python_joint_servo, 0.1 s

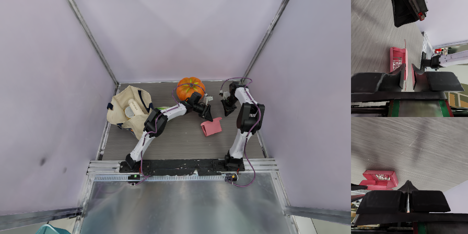R joints -7 115 92 -66 -7 -22, 354 -341 68, 4 12 -99, 26 -96 -11, 0. L joints -46 139 111 -8 50 -27, 296 -215 100, -21 -90 -38, -61 -18 77, 21. Camera -170 16 951, 50 2 -87, -1 -100 -3
right.servo_j([-0.121, 2.009, 1.611, -1.148, -0.123, -0.380])
right.gripper.move(0.000)
left.servo_j([-0.809, 2.427, 1.935, -0.141, 0.875, -0.470])
left.gripper.move(0.021)

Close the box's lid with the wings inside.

left.servo_j([-0.767, 2.473, 2.091, -0.313, 0.914, -0.401])
left.gripper.move(0.022)
